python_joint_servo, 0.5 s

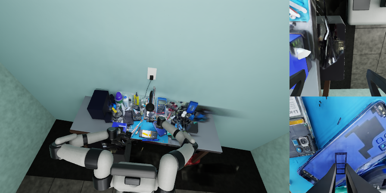R joints -46 35 -61 -90 -13 53 -63, 478 -164 36, 0 0 -100, 98 -22 0, 14. L joints -55 72 -76 -141 -7 57 -58, 302 178 138, -1 0 -100, -100 2 1, 89. Camera -100 -36 1203, 63 2 -78, 7 -100 3
right.servo_j([-0.796, 0.606, -1.056, -1.566, -0.221, 0.932, -1.095])
right.gripper.move(0.014)
left.servo_j([-0.960, 1.261, -1.319, -2.458, -0.117, 1.003, -1.013])
left.gripper.move(0.089)

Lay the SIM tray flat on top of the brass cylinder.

right.servo_j([-0.842, 0.512, -0.966, -1.355, -0.332, 0.588, -1.129])
right.gripper.move(0.010)
